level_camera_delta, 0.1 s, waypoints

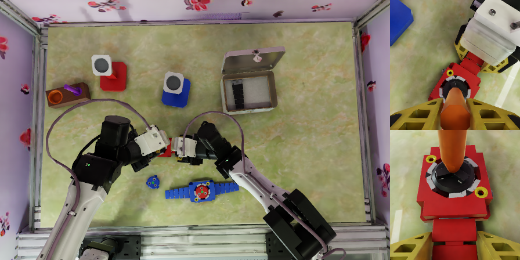R -58 849 14, -80 60 5, 8 2 100, 35. L -121 739 22, 46 86 21, 47 -4 -88, 18. Camera 862, 0 100 9, 100 0 0

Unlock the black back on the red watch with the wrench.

R500499500500499501485 L498500504502476501486
